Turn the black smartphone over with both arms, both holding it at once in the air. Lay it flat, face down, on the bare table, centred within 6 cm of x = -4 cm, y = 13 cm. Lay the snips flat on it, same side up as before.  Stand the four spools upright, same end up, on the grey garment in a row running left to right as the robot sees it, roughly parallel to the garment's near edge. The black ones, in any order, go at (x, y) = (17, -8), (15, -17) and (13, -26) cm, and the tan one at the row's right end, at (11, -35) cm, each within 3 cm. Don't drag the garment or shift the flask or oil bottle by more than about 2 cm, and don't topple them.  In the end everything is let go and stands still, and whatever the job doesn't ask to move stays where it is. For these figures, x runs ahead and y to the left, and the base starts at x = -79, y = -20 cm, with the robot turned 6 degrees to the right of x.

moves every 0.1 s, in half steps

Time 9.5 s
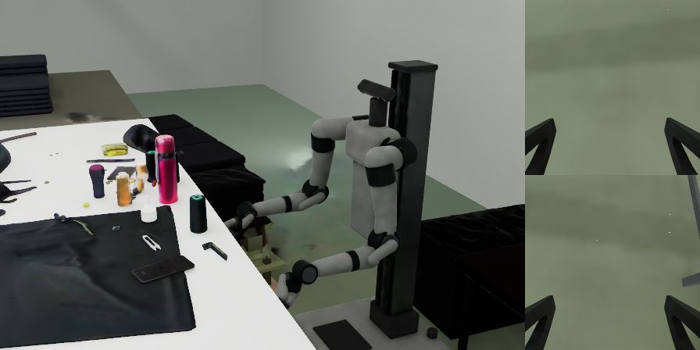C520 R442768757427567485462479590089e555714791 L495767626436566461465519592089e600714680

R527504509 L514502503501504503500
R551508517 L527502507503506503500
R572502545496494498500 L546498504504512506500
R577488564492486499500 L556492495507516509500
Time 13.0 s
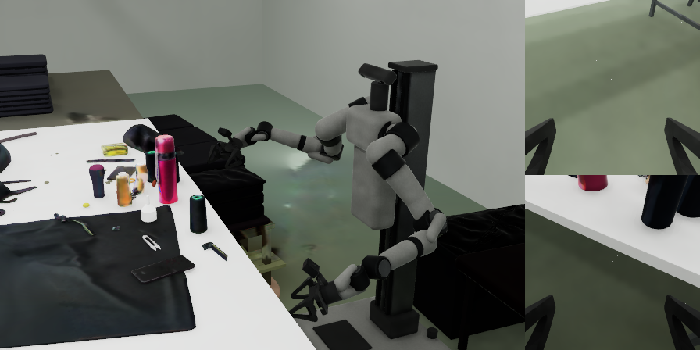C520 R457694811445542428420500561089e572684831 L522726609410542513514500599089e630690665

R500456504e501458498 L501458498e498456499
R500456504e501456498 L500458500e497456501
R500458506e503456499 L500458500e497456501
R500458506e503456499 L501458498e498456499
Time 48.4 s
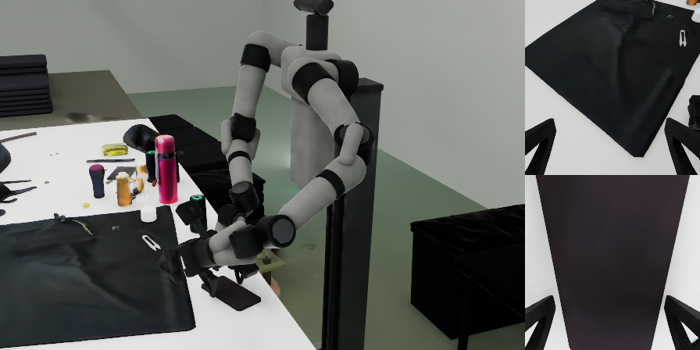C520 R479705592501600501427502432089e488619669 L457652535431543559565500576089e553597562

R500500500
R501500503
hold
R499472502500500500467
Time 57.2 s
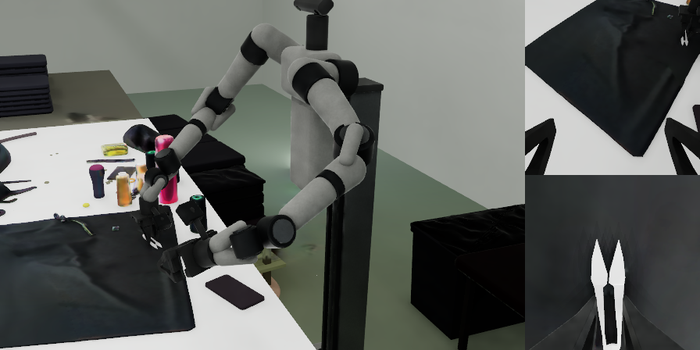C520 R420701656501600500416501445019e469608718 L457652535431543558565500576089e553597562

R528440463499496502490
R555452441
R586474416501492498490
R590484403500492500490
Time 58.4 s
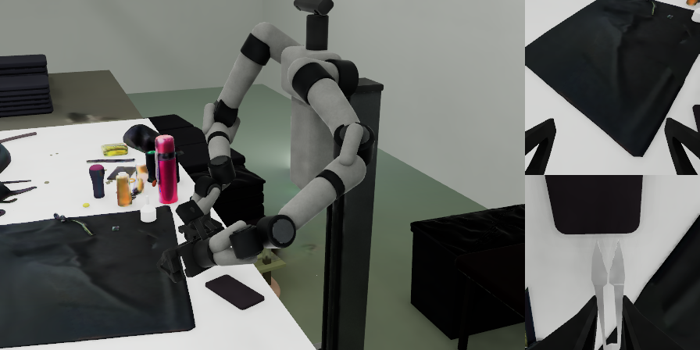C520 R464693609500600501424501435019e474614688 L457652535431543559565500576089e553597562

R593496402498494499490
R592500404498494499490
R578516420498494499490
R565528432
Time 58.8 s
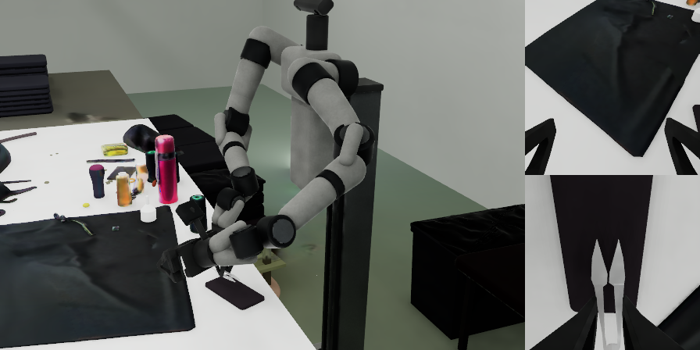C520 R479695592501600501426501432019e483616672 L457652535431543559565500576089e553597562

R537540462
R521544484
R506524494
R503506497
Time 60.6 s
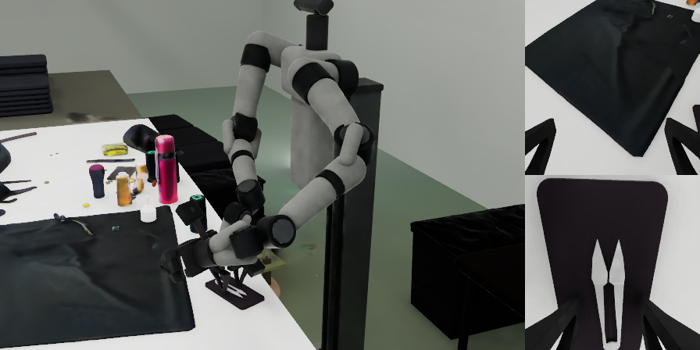C520 R483703589501600500427501432055e488618668 L457652535431543559565500576089e553597562

R500498500500498500532
R499498502500500500519
R499498502500500500508
hold
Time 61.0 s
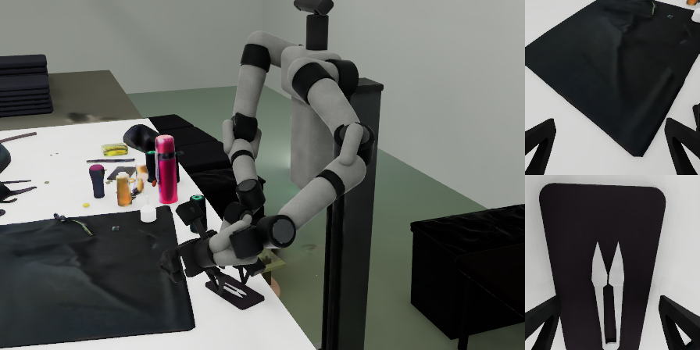C520 R483702589501600500427500431079e488618668 L457652535431543559565500576089e553597562

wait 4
R499476502
R499452504
R495442519499500497500
R489450536496498494500
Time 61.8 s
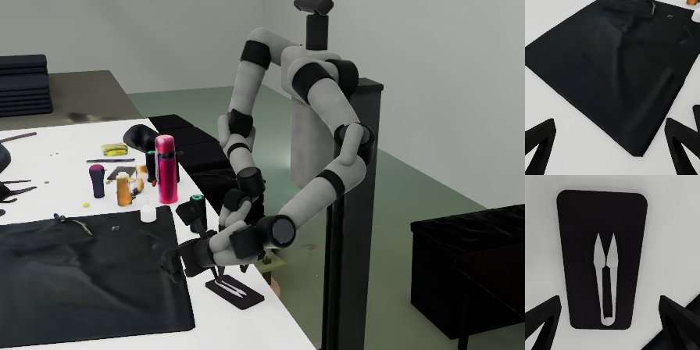C520 R483692589502600496428498430079e484616672 L457652535431543559565500576089e553597562

R477468564498500493500
R472476577498502493500
R468476584496502492500
R466478590495500490500
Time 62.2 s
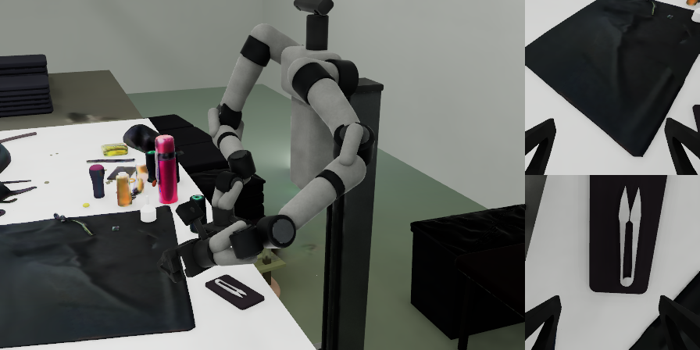C520 R479686602507599492429499429079e475615689 L457652535431543559565500576089e553597562

R462482599495500490500
R463482603495498492500
R465480604493498491500
R462480605493498489500
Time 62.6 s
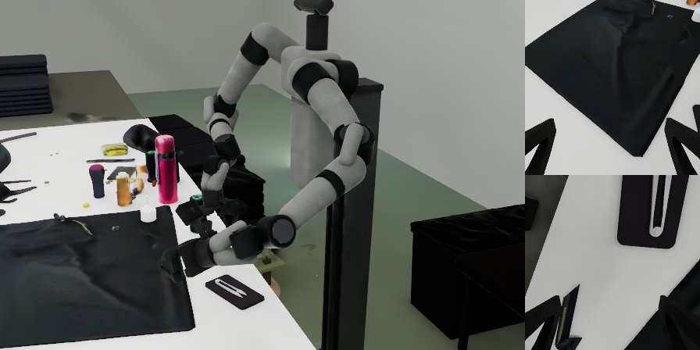C520 R473681620515598486431500427079e471611712 L457652535431543559565500576089e553597562

R461480607493500489500
R463480608493500491500
R467480609491498490500
R468482612491498488500
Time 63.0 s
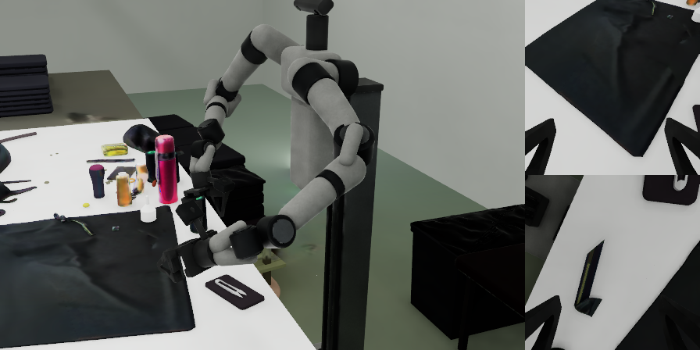C520 R466676640522595479433499426079e473602734 L457652535431543559565500576089e553597562

R465480615494498487500
R467478616494498487500
R469478610491500488500
R470482606493500489500
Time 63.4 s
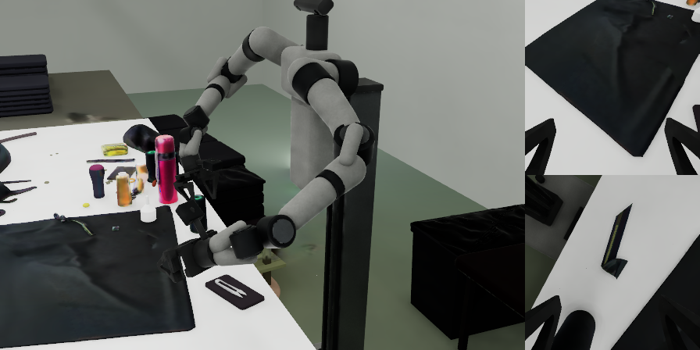C520 R460671660531591473435500424079e479589750 L457652535431543559565500576089e553597562

R472486602493498489500
R468490599493500491500
R472508590495500492500
R479522575495500492500
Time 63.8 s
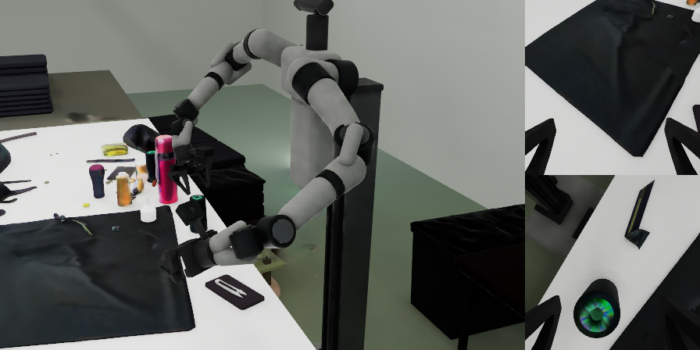C520 R454670678536588469436499423079e483580756 L457652535431543559565500576089e553597562

R491518542498500493500
R502506513
hold
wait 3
R501514496
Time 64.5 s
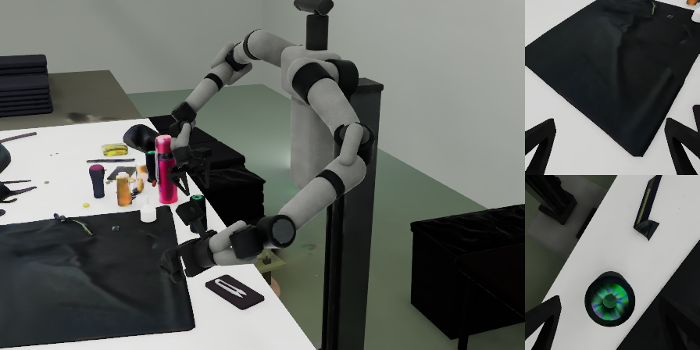C520 R453672682538587468436500423079e483581756 L457652535431543559565500576089e553597562

R503530492
R506548494
R506556496
R503550497
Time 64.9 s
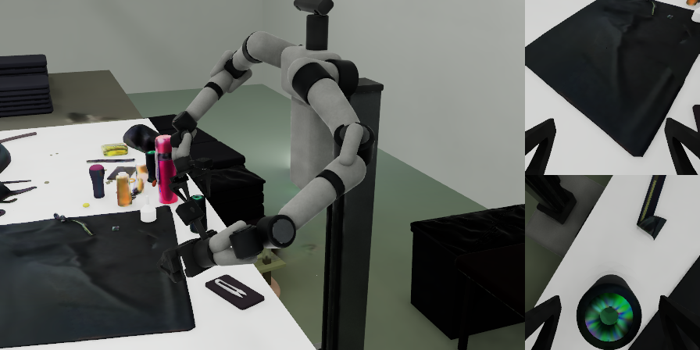C520 R454681681539587469436501423079e482587755 L457652535431543559565500576089e553597562

R502540494
R497520497
R499506497
hold
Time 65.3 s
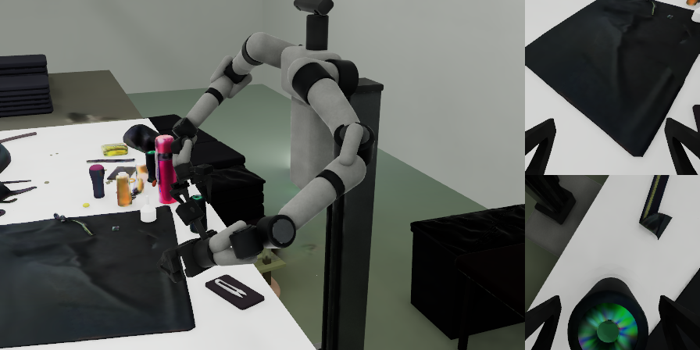C520 R455685681539587469436501423079e482590754 L457652535431543559565500576089e553597562

hold
hold
hold
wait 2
R498498499497500501460
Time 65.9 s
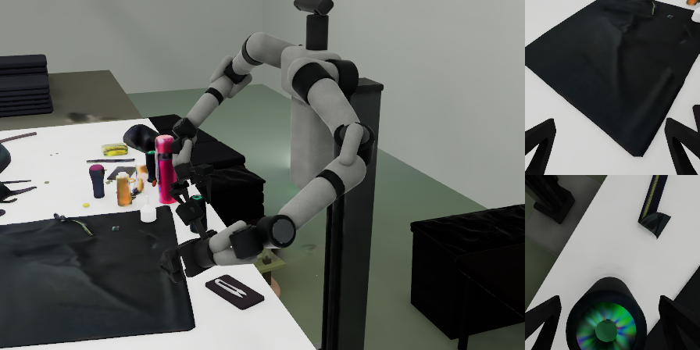C520 R454685680538587468436500423072e482590754 L457652535431543559565500576089e553597562

R498498499498500499460
R499500502500500500464
R501500503500500500480
R501500503500500500480
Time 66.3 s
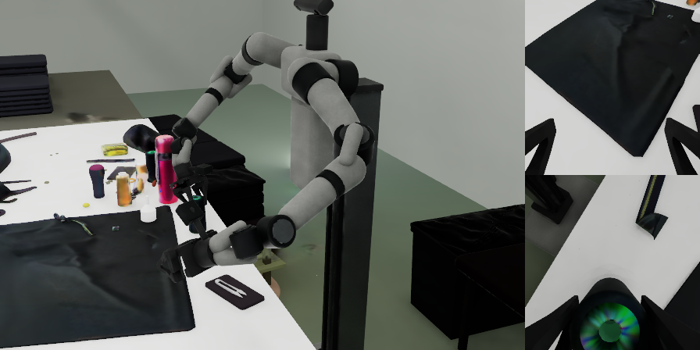C520 R454685680538586467436499423050e482590754 L457652535431543559565500576089e553597562

R501500503501500498480
hold
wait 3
R501474498500504500490
R499448497
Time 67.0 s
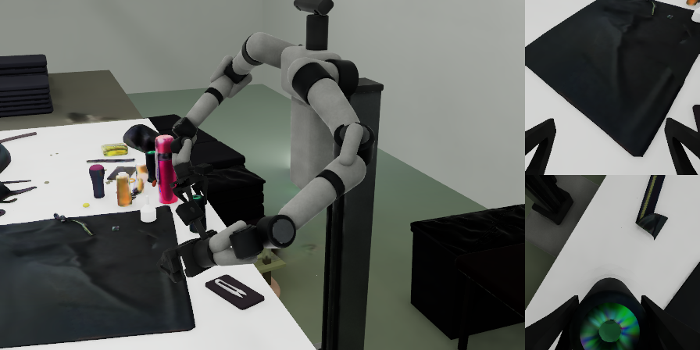C520 R454683680539586467435500424050e482589754 L457652535431543559565500576089e553597562

R480426467499516502490
R460422441501528503490
R452444410499530502490
R448466392497530501490
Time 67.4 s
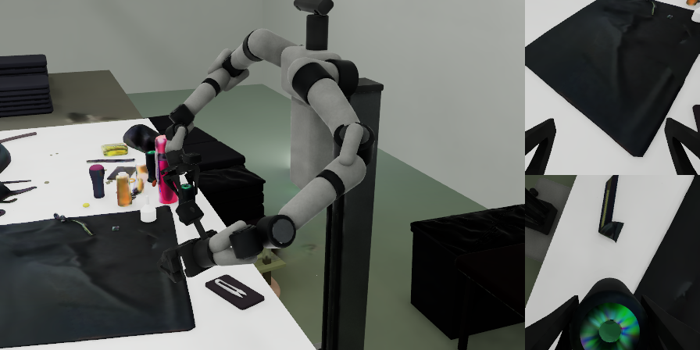C520 R447672669531587462422501437050e480587752 L457652535431543559565500576089e553597562

R446484379496530501490
R439488380496530501490
R433488378495532502490
R438488378495532502490
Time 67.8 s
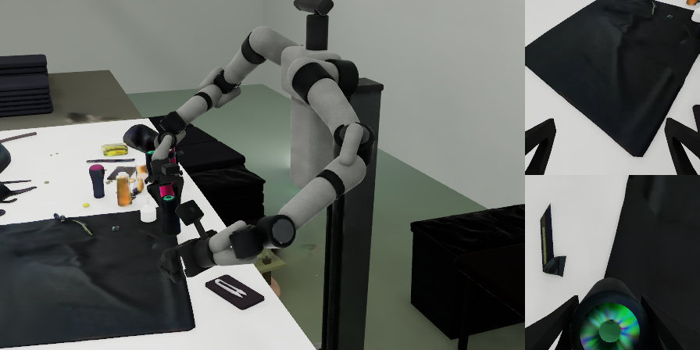C520 R435673648523587455410501457050e473599739 L457652535431543559565500576089e553597562

R438488378497530503490
R437488380497530503490
R437486380497530503490
R439486380497530501490
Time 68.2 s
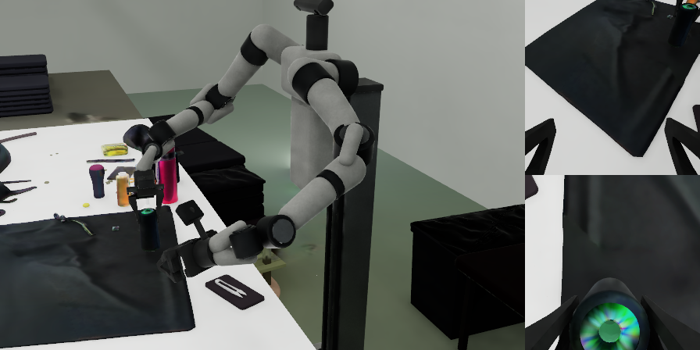C520 R423675627512587452402501478050e469608719 L457652535431543559565500576089e553597562

R443490386497528501490
R446492389495526502490
R458508410497524503490
R468522429497522501490
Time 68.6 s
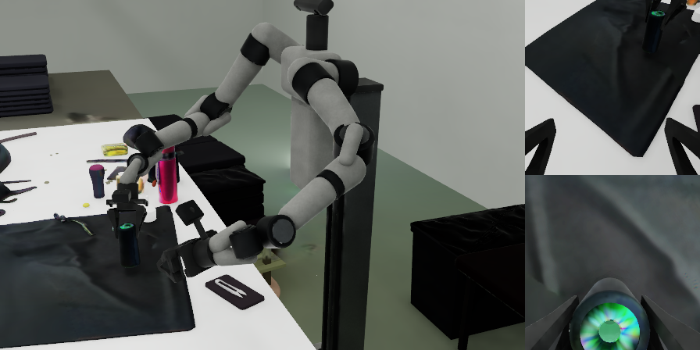C520 R412678610501587450400500497050e468611698 L457652535431543559565500576089e553597562

R486532457497512501490
R497534478
R503518491
R497498497
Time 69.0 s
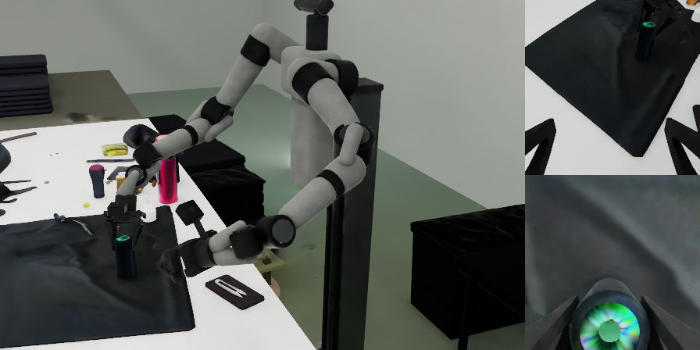C520 R411684606499586450400500501050e469612691 L457652535431543559565500576089e553597562

R498498499
hold
hold
R500498500500500500531
R500498500500500500531
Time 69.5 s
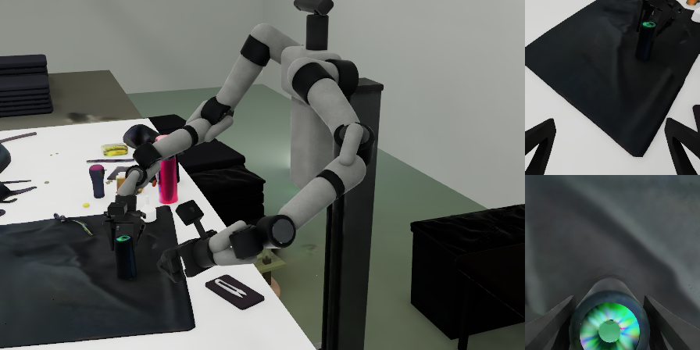C520 R412684606500586450400500501064e469612691 L457652535431543559565500576089e553597562

R498496499500500500525
R498494499500500500506
R499494497
R499494497
R499494497
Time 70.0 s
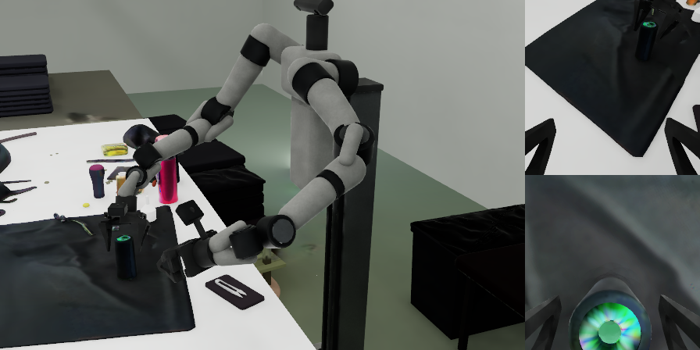C520 R412684606500586450400500501079e469612691 L457652535431543559565500576089e553597562

R498494499
R498496499
R498470499
R500446500
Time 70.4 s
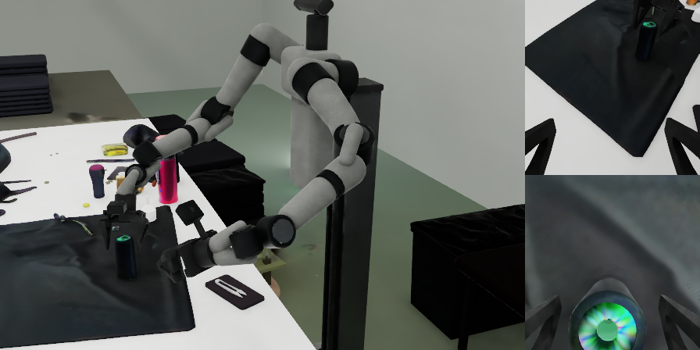C520 R411681605499586449400500501079e468611692 L457652535431543559565500576089e553597562

R494420521502502501500
R491420548507506498500
R482450591510510497500
R475476616511512498500
